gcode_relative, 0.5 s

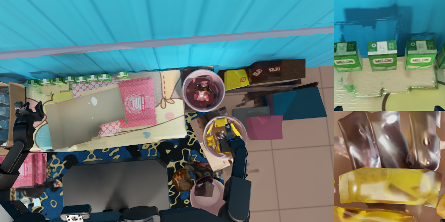R 257 -642 75, 3 0 -100, 11 -99 0, 67. L 534 324 201, 82 0 -57, -1 -100 -1, 59. Camera 342 -328 1377, 9 0 -100, -8 -100 -1

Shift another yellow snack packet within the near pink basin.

T1 G91 G1 X-1.1 Y-1.3 Z-10.4 A0.0 B0.0 C0.0 S66.5
T2 G91 G1 X0.0 Y0.0 Z0.0 A0.0 B0.0 C0.0 S59.9
